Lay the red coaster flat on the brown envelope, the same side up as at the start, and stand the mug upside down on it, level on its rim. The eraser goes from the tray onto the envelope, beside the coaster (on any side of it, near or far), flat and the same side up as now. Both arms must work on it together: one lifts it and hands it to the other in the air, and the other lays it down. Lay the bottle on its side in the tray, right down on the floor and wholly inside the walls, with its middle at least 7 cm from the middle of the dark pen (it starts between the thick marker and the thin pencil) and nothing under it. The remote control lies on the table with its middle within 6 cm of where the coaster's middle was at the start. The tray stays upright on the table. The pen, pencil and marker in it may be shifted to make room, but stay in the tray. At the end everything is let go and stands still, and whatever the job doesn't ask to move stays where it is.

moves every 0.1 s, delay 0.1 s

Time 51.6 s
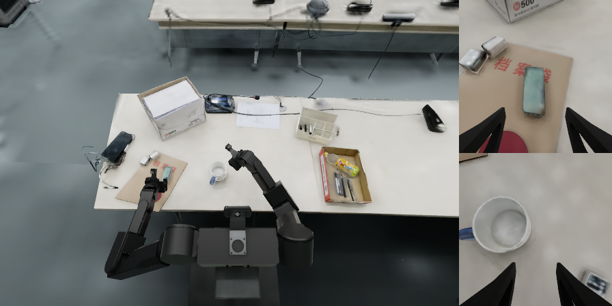C561 R506801408460586532564500577042e581790342 L410807387507562578600500491064e386772275

R486518506e498489512
R494514506e504488512
R501506505
R508506505
R508505503
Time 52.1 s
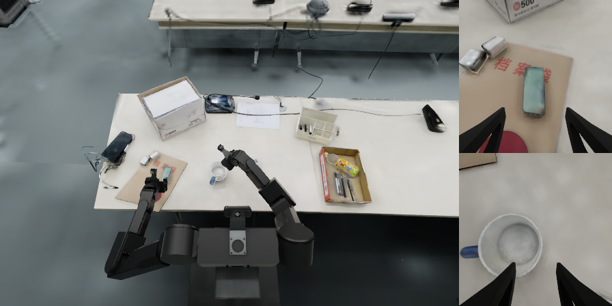C561 R498806410459586530561501580042e577787347 L410807387507562578600500491064e386772275

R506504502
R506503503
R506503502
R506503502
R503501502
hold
